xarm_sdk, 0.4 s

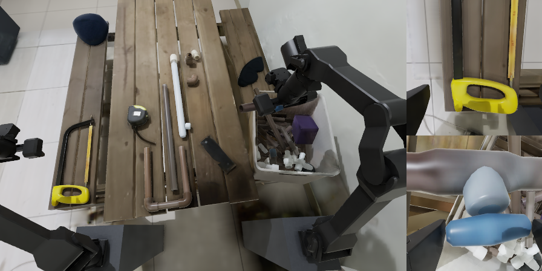R 402 -253 92, 13 5 -99, 29 -96 -1, 61. L 309 614 -27, 10 -2 -99, 10 -99 3, 84. Camera 59 4 655, 41 -2 -91, -4 -100 0
right.set_servo_cartesian([402.3, -253.4, 91.7, -179.6, -7.7, 16.8])
right.set_gripper_position(599)
left.set_servo_cartesian([309.2, 613.9, -26.7, 178.3, -5.6, 6.0])
left.set_gripper_position(833)

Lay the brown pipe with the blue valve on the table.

right.set_servo_cartesian([422.9, -188.6, 91.8, -183.5, -14.5, 53.2])
right.set_gripper_position(192)
left.set_gripper_position(847)
